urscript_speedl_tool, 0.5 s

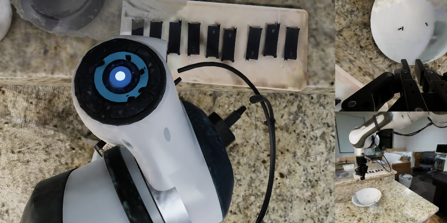R -48 651 47, -2 100 -3, -76 -4 -65, 16. Camera 803, -1 99 12, 100 1 0

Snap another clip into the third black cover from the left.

speedl(in_tool([0.020, 0.090, 0.158, 0.01, 0.00, -0.98]), a=5)
rq_move(210)
